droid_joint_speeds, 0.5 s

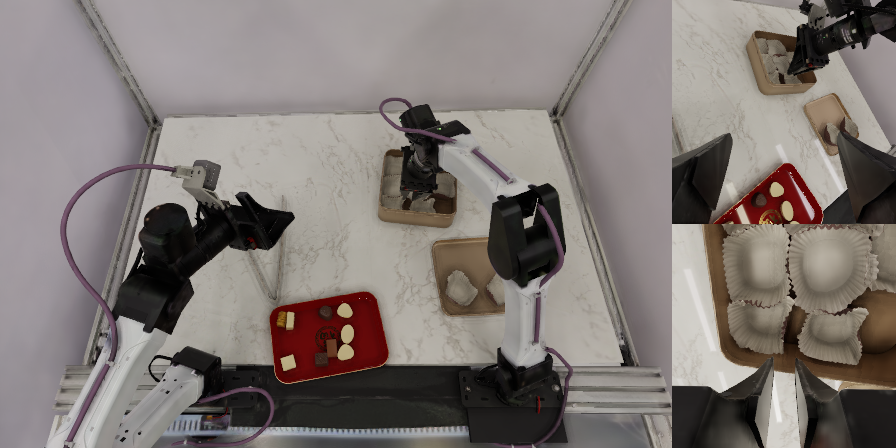R joints 21 120 101 -52 3 27, 422 -127 91, 34 9 -94, -8 -99 -13, 17. L joints -18 41 47 -18 18 -28, 243 154 303, 79 -58 -20, -41 -74 53, 87. Camera -160 11 969, 49 3 -87, 1 -100 -3

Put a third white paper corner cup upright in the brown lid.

[0.02, 0.04, 0.01, 0.01, 0.02, 0.03, 0.79, 0.00, 0.00, 0.00, 0.00, 0.00, 0.00, 0.00]
